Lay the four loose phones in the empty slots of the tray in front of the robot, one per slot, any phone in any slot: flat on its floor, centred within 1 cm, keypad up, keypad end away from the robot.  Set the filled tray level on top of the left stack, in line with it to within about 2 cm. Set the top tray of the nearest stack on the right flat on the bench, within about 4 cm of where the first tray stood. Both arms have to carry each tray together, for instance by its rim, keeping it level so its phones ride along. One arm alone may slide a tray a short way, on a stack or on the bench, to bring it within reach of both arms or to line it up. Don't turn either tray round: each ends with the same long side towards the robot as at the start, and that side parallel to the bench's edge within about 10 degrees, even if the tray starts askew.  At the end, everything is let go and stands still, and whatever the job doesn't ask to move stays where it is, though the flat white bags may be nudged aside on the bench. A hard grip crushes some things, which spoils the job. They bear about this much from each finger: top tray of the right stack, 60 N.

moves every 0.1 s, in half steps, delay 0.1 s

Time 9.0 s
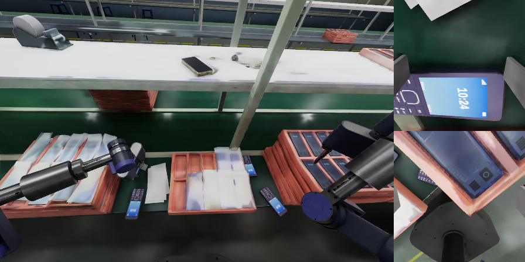C548 R624613310501600498577498437089e589604275 L433683341497598522476521405078e371602264

L498474498
L500472498
L500472498
L498472498
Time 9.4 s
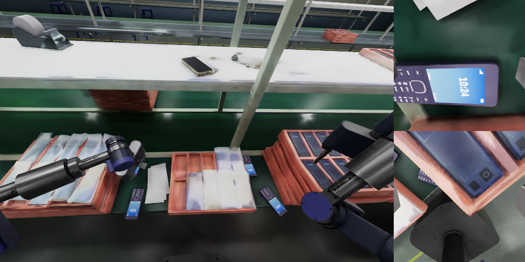C548 R624613310501600498577498437089e589604275 L433678340497598522476520405090e371600264

L498476498
L500488500
hold
hold
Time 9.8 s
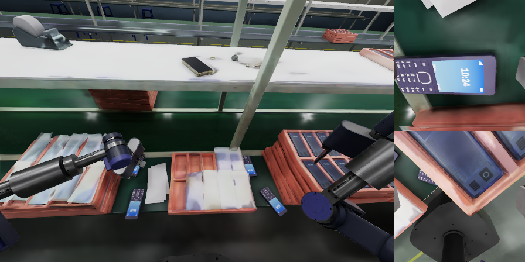C548 R624613310501600498577498437089e589604275 L433674340497598522476521405090e370599265

hold
Le498502498
L502500504502494498500e500504496
L504502508506488498500e504508494
L503504510508486498500e506512492
L505504512508482496500e509516490
